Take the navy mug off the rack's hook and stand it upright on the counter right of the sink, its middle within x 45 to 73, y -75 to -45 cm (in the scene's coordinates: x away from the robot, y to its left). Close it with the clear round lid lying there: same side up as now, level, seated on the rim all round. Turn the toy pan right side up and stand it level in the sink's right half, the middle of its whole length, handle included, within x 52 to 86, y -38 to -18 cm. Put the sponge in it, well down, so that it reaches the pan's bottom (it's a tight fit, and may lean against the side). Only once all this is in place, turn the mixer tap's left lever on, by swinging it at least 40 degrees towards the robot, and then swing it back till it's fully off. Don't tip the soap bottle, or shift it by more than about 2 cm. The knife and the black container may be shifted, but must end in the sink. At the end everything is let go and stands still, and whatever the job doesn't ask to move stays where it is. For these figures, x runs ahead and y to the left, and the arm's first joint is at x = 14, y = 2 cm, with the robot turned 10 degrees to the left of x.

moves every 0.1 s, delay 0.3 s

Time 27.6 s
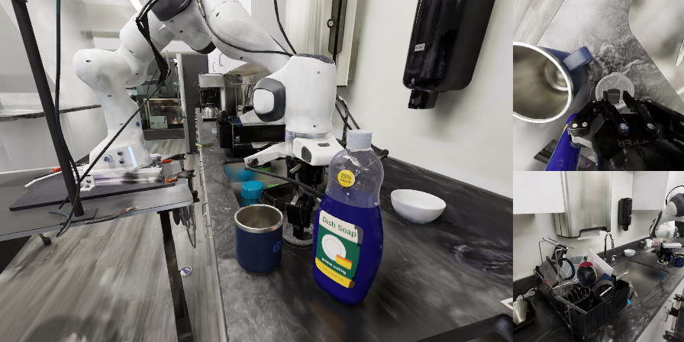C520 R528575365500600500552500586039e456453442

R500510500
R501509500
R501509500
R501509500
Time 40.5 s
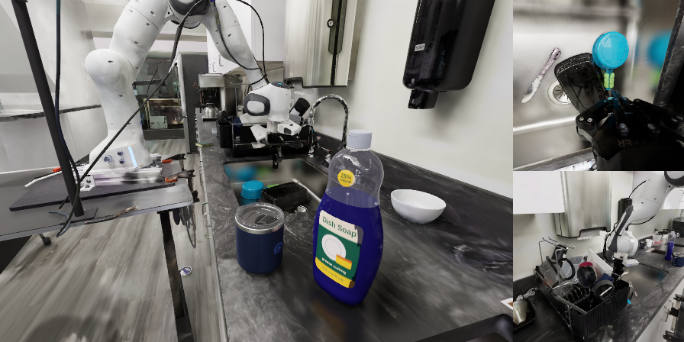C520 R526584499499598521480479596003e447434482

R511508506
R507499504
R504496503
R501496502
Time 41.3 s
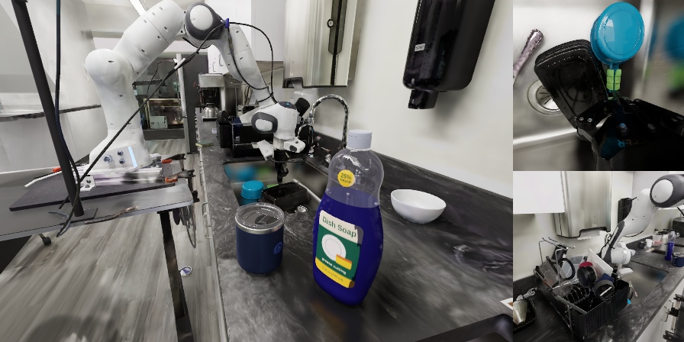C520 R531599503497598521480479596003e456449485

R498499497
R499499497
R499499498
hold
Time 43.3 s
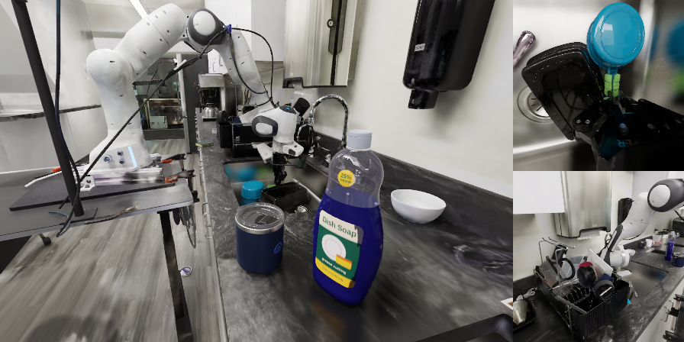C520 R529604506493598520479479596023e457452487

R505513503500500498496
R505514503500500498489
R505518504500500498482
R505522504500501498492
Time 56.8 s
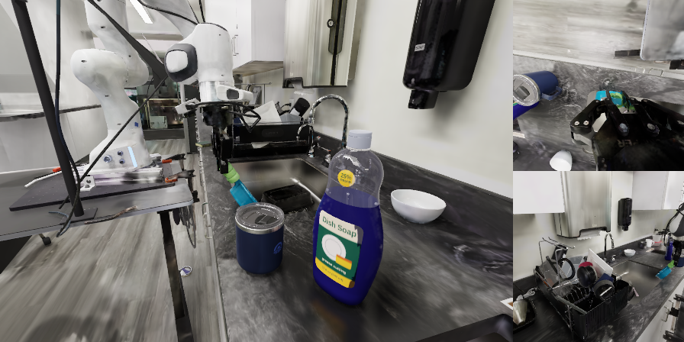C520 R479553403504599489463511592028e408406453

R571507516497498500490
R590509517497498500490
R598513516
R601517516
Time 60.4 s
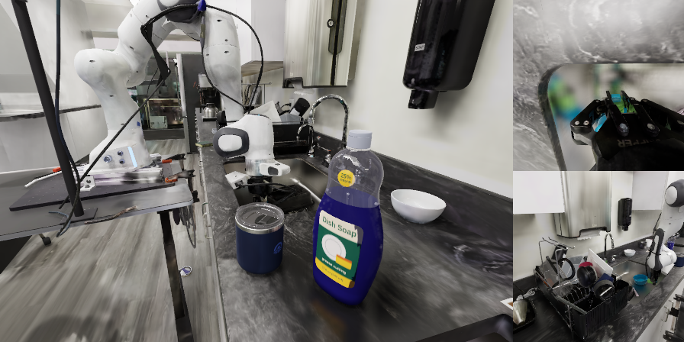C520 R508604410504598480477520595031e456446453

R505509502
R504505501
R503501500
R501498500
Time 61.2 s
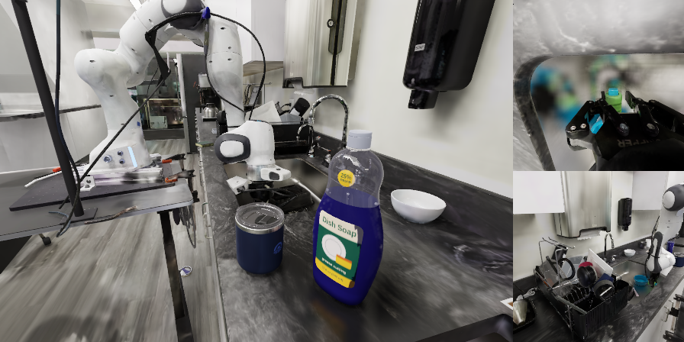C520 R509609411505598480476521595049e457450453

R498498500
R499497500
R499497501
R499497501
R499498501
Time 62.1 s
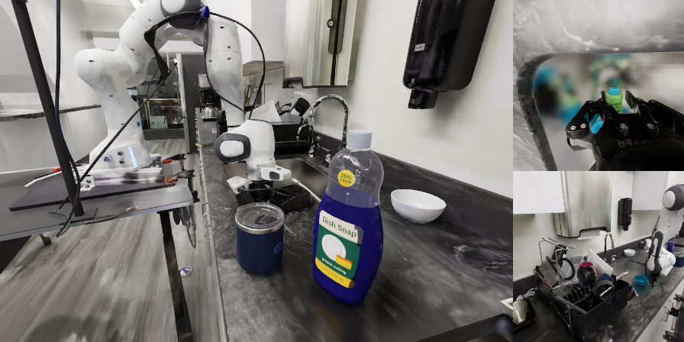C520 R510608411505598480476521595049e457450452

hold
hold
hold
hold
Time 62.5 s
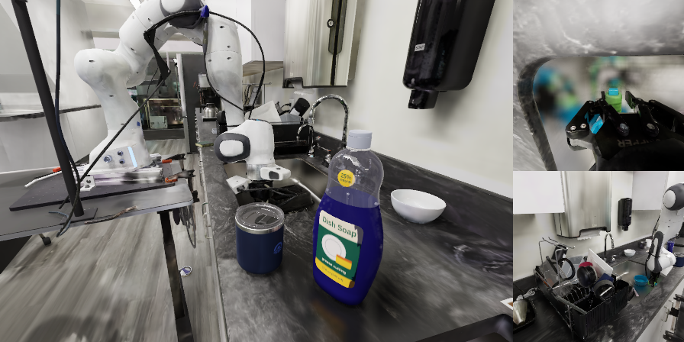C520 R509608411505598480476520595049e457449452

hold
R500487500
R499474500
R496455505500499502538
R491439510500499503538
R484433529500497508536
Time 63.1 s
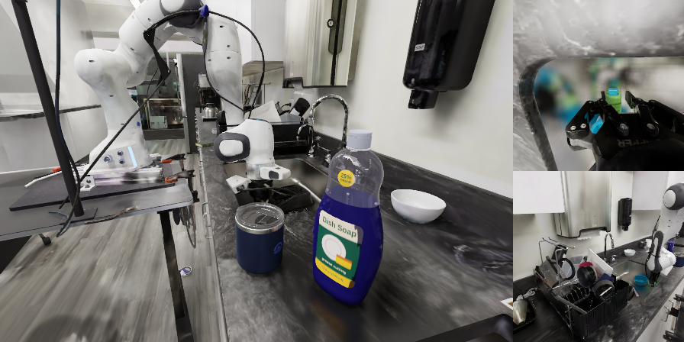C520 R509607411505598480476520595049e456448453

R478433547500495512527
R474436564501493514518
R472439572501493515508
R467445571499493515500
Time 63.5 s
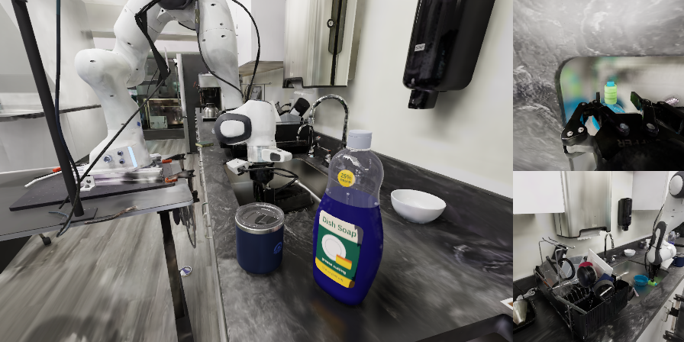C520 R508592415501598481474519595075e450436456

R463449566498494513500
R455458561495494511500
R449465558494494509500
R440474555491494506500
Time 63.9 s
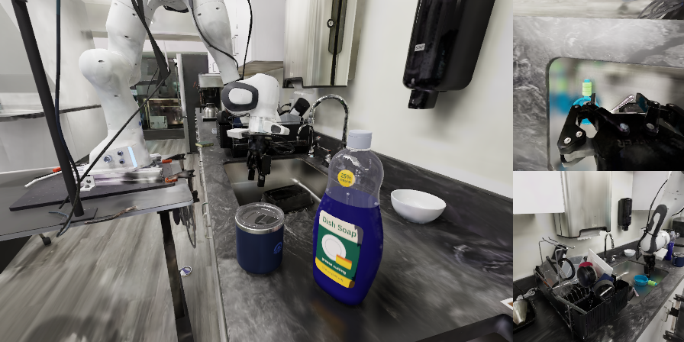C520 R501575437487598482464513592087e437421466

R434480554490494504500
R429484553489494502500
R426486554489493501500
R427486555489493500500
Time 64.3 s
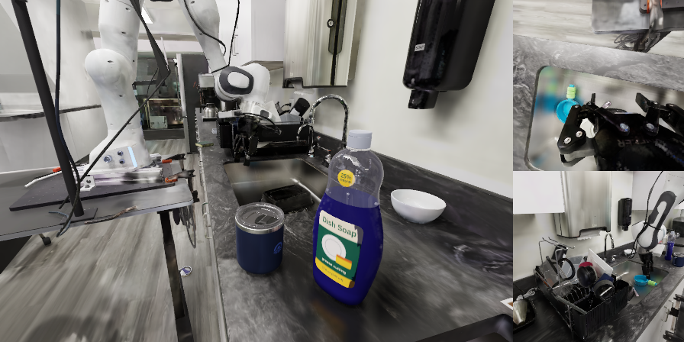C520 R487565455479594474456515588087e424413472

R429486556489493499500
R435488559491493496500
R440491561493493494500
R448495566497492490500
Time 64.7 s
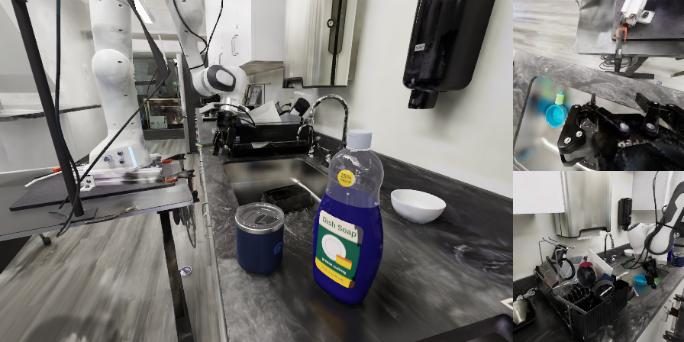C520 R465562472479590461448524582087e412407476

R454498571500491488500
R461501578504491485500
R465505584508490482500
R468508588510490481500
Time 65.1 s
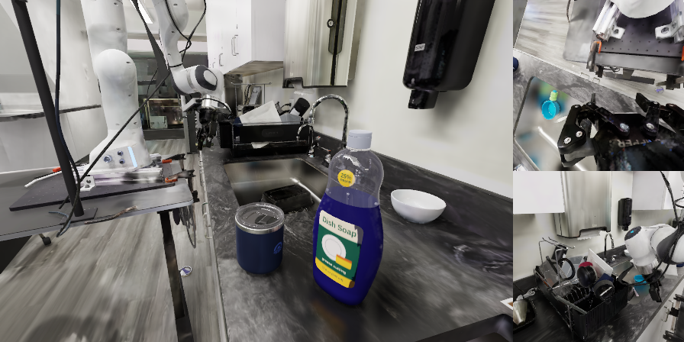C520 R447560492490587453443534575087e402405479

R469509589511489481500
R469511590511489481500
R469514593511490482500
R469517595511490484500
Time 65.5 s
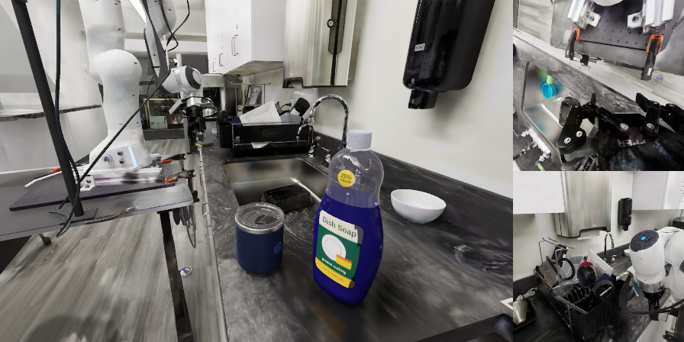C520 R436560515513590458441541570087e395404484

R469519595511491486500
R474522593515492491500
R479524591519493496500
R487526589526493504500
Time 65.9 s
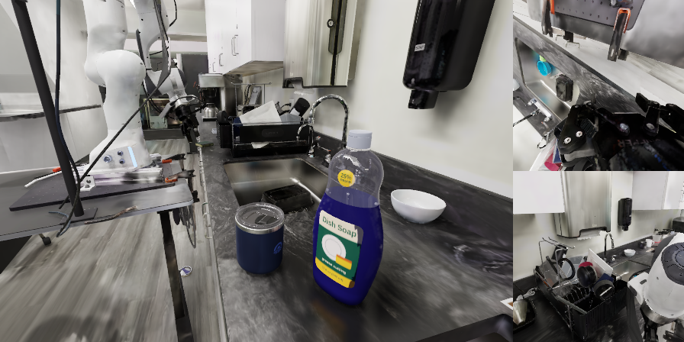C520 R428560540538588472442546567087e393406491

R492527587531493511500
R496526576530494514500
R498525566527495515500
R500526552520497513500
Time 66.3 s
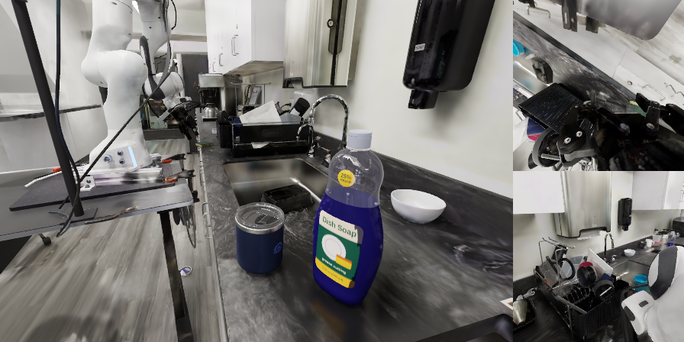C520 R422563567545589497437534570087e396410501

R503527543513498511500
R505527533507500508500
R505526526503500506500
R502522519501500505500
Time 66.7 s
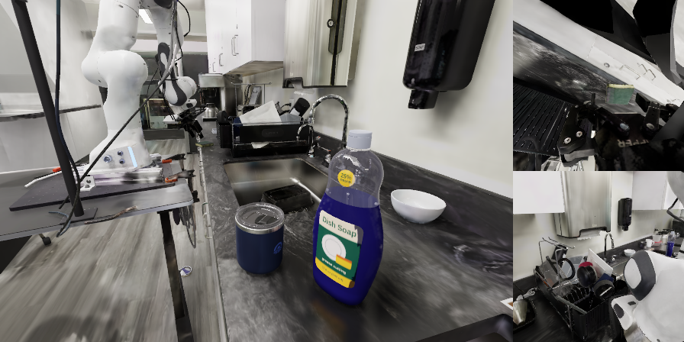C520 R423567584535590525430507571087e402415508

R499517514500500504500
R497513510500500504500
R497510508500500503500
R497509507500500503500
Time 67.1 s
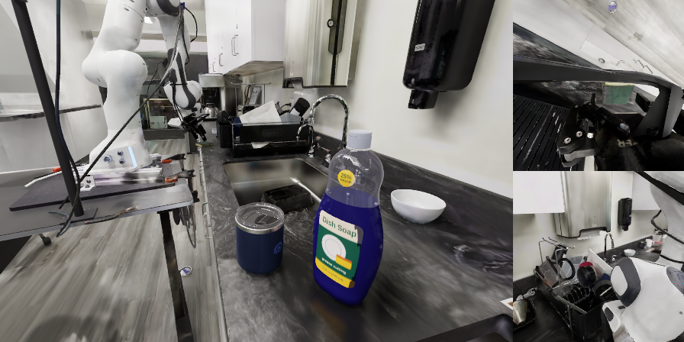C520 R426571589533590529430502572087e406419512

R497509507500500503500
R497509506
R498508504
R498505503
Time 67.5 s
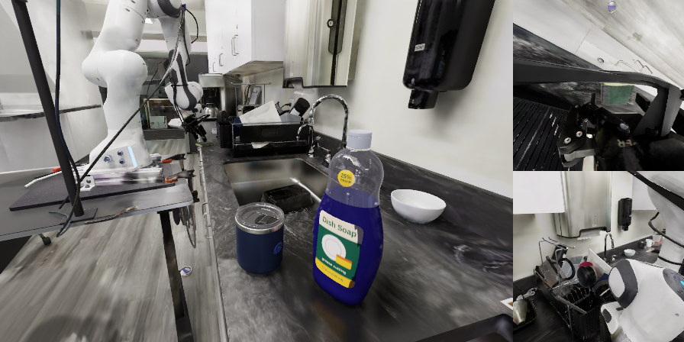C520 R426572590532590529430502572087e407420514

R498502502
R499499501
R499497500
R500497499
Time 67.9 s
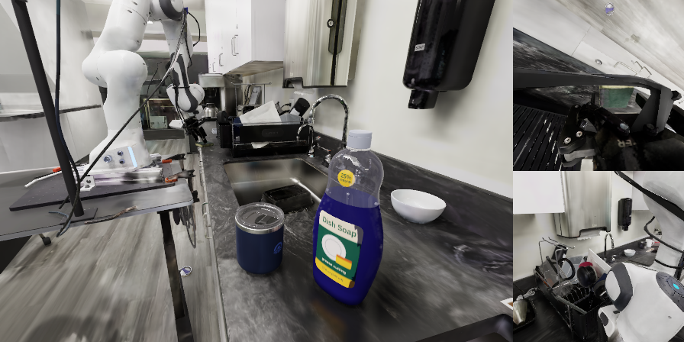C520 R425575591530591529430500572087e408422516

R501497498
R501497498
R501497498
R500497499
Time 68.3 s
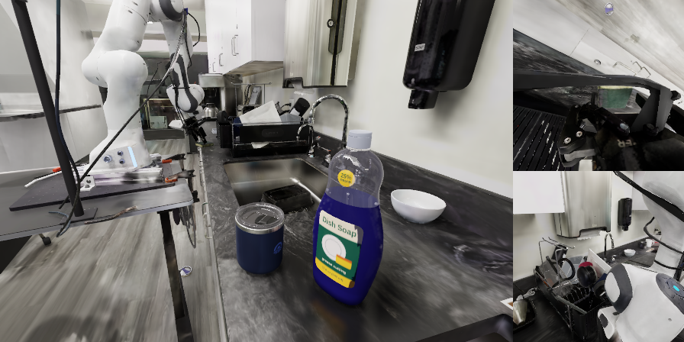C520 R425575592530591529430500571087e408423516

R500497499
R500497498
R500498498
R499499498
R499500497
R499500498
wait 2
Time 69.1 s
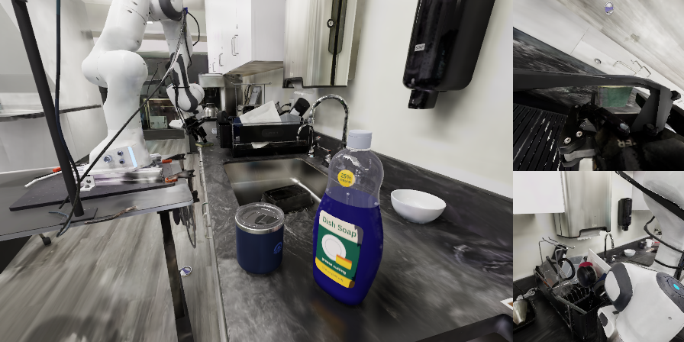C520 R425574592530591529430500571087e408422516

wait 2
R499503498
R498506496499500501500
R498510496
R498513497
R498516500
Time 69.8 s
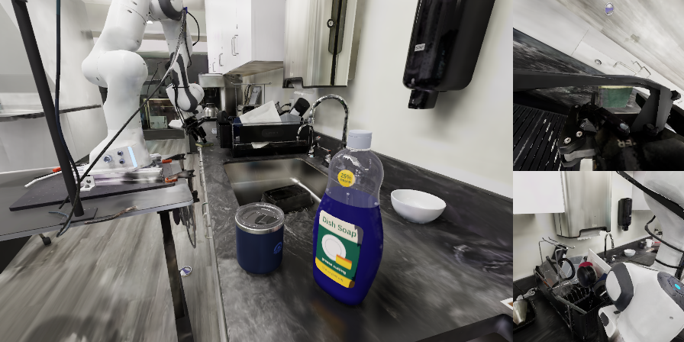C520 R425574591530591529430500571087e408422515

R499519504501499499500
R500515505
R501510507
R502507508
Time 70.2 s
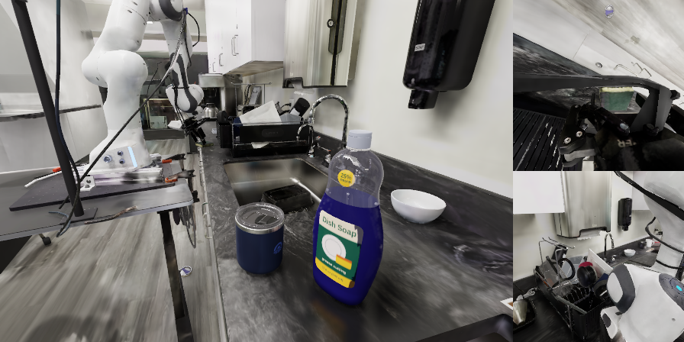C520 R424576589529591528431500572087e408422516

R503505508
R503505508501499499460
R503505508501499499460
R503506507501499499460
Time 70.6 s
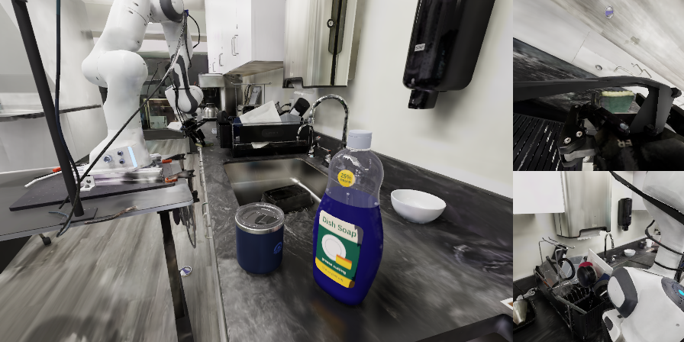C520 R423577589529591528430500572087e408423517

R503506507501499499460
R503506506501499499460
R502506504500500500460
R502506502500500500460
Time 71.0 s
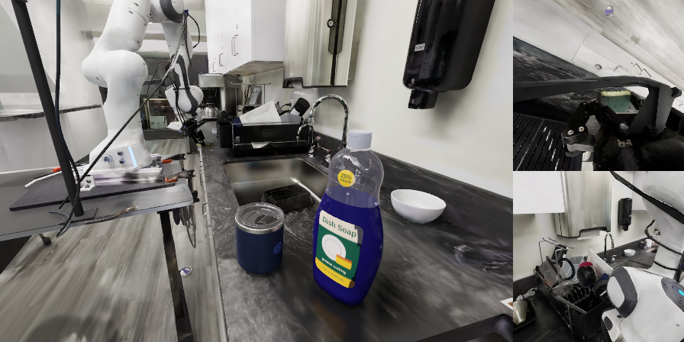C520 R423577590530591529430500572066e408423517

R501505501
R501504500
R501503500
R501503500
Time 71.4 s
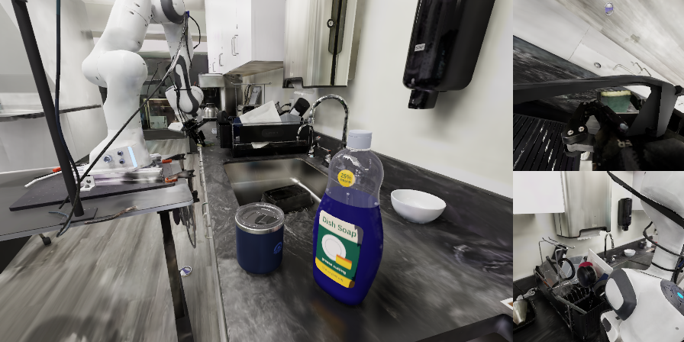C520 R424578591530591530430500571066e409424517

R501503500
R501503499
R500503499
R500503499
R500503499
R500503499
R500503499
R500503499
R499493499
R497483498
R498476484496504498490
R499469470493508496490
R502466442487514492490
R503463420482519488490
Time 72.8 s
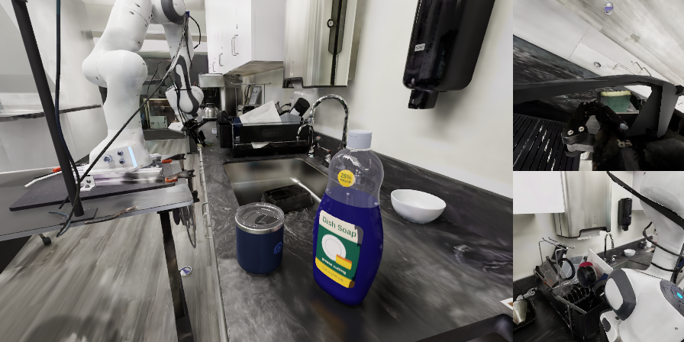C520 R424577591530591530430500572066e409424517

R505462403479521488490
R505461396477521489490
R510462394476518493490
R514463395475515498490
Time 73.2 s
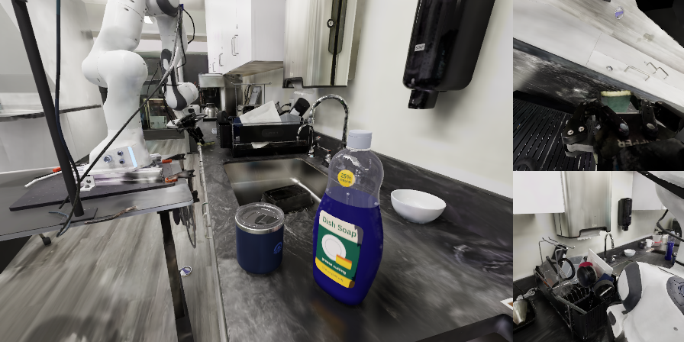C520 R426573580540591513443514581066e404418511

R517465397474512503490
R519467399474510507490
R519469401474509510490
R519470403475508512490
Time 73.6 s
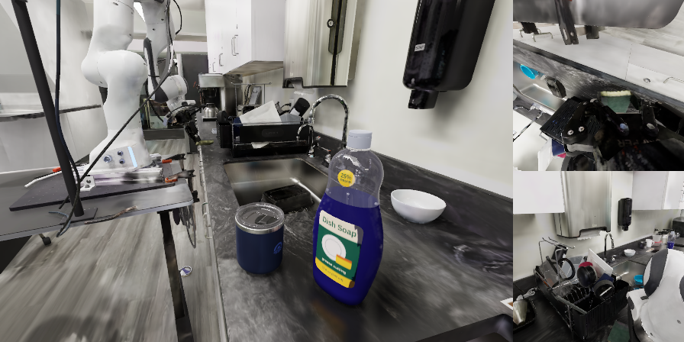C520 R430565552546587481462539584066e397410500

R518472405475508513490
R517473407476508513490
R521477412478506514490
R524480417481503516490
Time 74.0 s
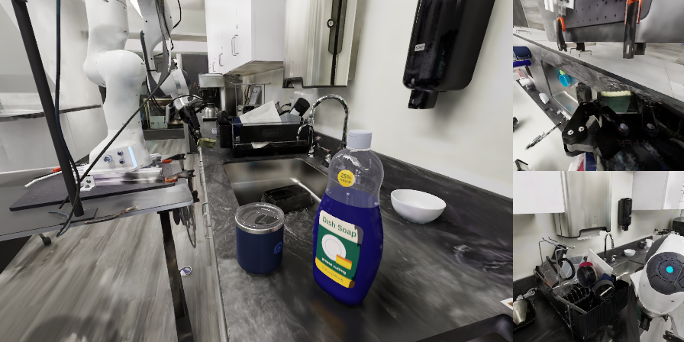C520 R438558524538580453466559573066e395406491

R532484423484499518490
R541487428487495518490
R551491435491490519490
R557494441494486521490
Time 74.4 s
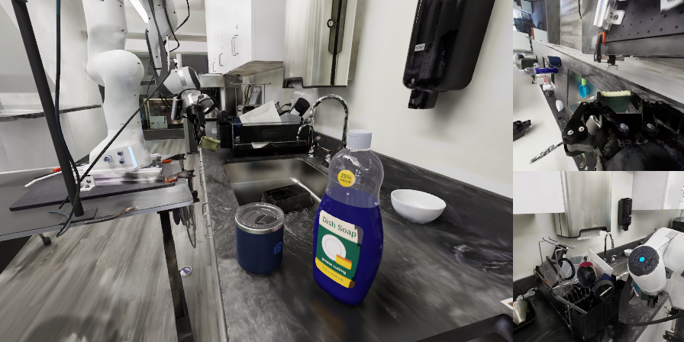C520 R447552498526569432462572559066e398405486

R563498447497484523490
R567503452499482524490
R570507454500481524490
R570510456500480524490
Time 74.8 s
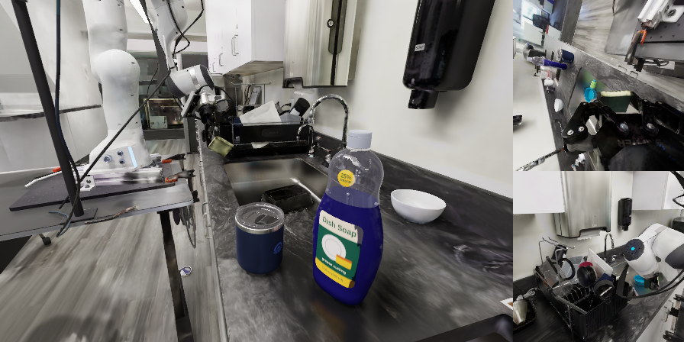C520 R464549478521565427445570545066e403405482

R569515456500480524490
R569520456501479523490
R568527455501478523490
R567532454502478523490
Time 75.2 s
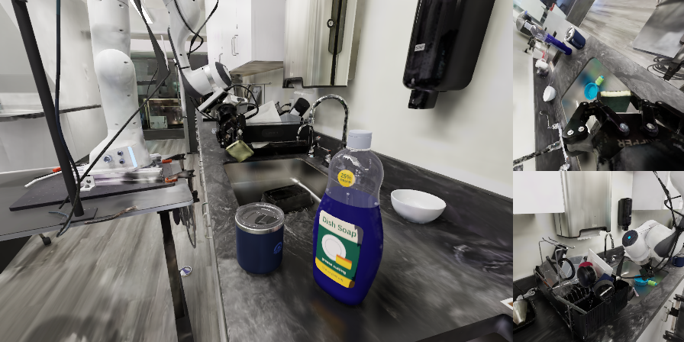C520 R486549462519568429423556532066e411407479

R565538453503477523490
R565542452504476522490
R565544452504476522490
R565544451504476521490
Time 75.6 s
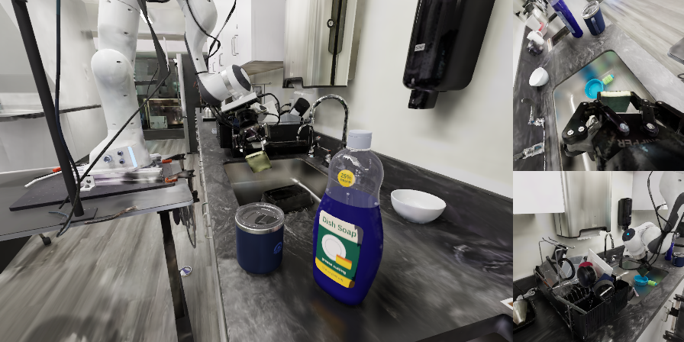C520 R505556447517572433408536514066e425414478

R561540458504478519490
R556537465505481517490
R545527478505485512490
R535518488505489508490
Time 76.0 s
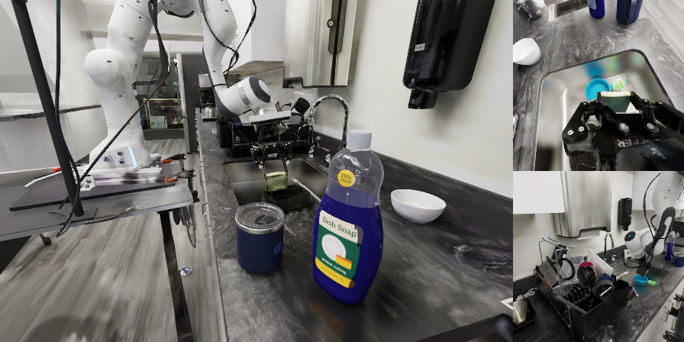C520 R522568430515577438401513492066e441425473

R523507498504493504490
R515500504504496502490
R510495507504498500490
R507493507504499500490
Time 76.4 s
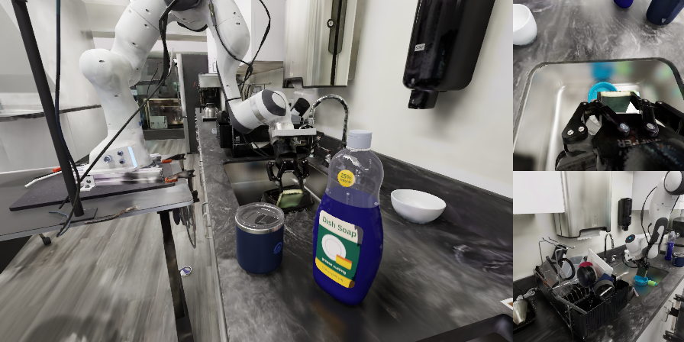C520 R533578420513580441402500479066e451436467

R505492505504500499490
R504492505503500500490
R503493504
R501493502
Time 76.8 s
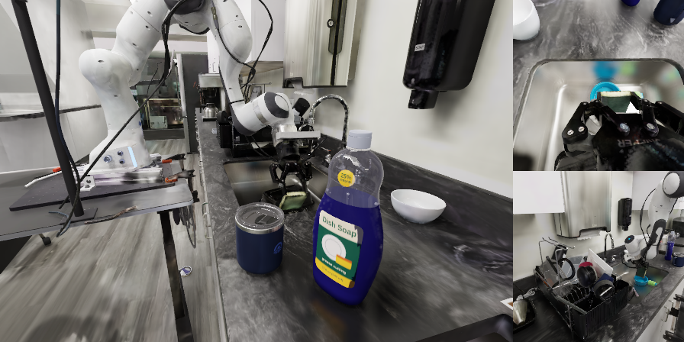C520 R535579420513581442403499476066e452438466

R500494501
R498495501
R497497500
R496499500
